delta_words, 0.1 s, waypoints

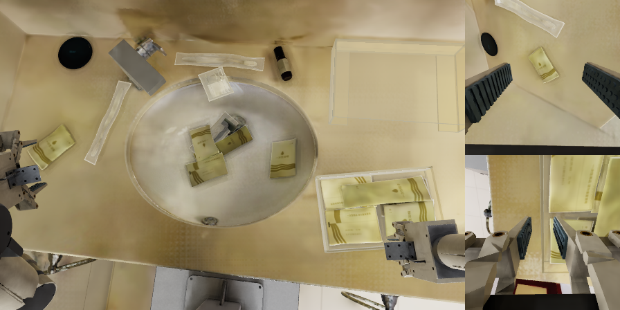R 239 685 -18, -1 100 -1, -7 1 100, 27. L -430 602 138, -15 89 42, 7 44 -90, 76. Camera 743, -9 97 23, 100 9 0

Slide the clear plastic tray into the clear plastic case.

R down 1 near 1 tipaway 0 close 1 L left 1
